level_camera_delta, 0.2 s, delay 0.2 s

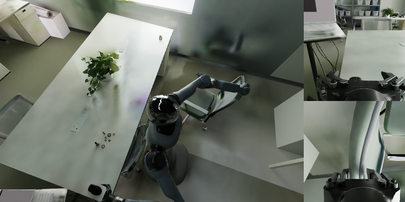R 903 1251 856, 45 77 45, -78 9 62, 39. L -417 1322 -10, -88 34 32, 34 0 94, 101. Camera 1448, 0 86 52, 100 0 0

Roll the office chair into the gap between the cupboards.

R487500579502489501497 L500500500500500500499
